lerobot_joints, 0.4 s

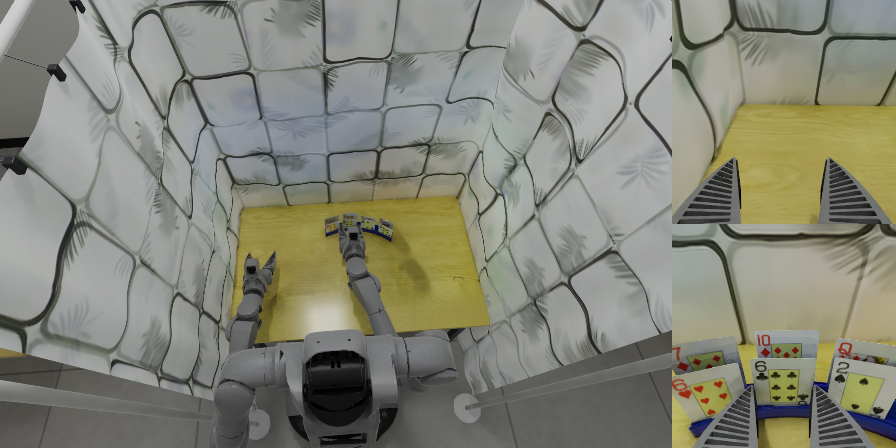R joints -77 4 -18 -107 7 -40 -22, 622 -82 49, 86 1 -51, 0 -100 -3, 58. L joints 104 16 -6 -140 -24 45 12, 494 273 101, 86 0 -50, 1 -100 1, 89. Camera -147 -12 1447, 49 -1 -87, -6 -100 -3
{"right_j1.pos": -76.9, "right_j2.pos": 3.5, "right_j3.pos": -18.1, "right_j4.pos": -106.8, "right_j5.pos": 7.3, "right_j6.pos": -39.5, "right_j7.pos": -22.4, "right_grip.pos": 49, "left_j1.pos": 104.0, "left_j2.pos": 15.9, "left_j3.pos": -6.2, "left_j4.pos": -139.9, "left_j5.pos": -23.6, "left_j6.pos": 45.2, "left_j7.pos": 11.8, "left_grip.pos": 74}

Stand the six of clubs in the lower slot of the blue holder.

{"right_j1.pos": -76.5, "right_j2.pos": 3.2, "right_j3.pos": -18.6, "right_j4.pos": -106.5, "right_j5.pos": 6.4, "right_j6.pos": -39.8, "right_j7.pos": -22.9, "right_grip.pos": 40, "left_j1.pos": 104.0, "left_j2.pos": 15.9, "left_j3.pos": -6.2, "left_j4.pos": -139.9, "left_j5.pos": -23.6, "left_j6.pos": 45.2, "left_j7.pos": 11.8, "left_grip.pos": 75}
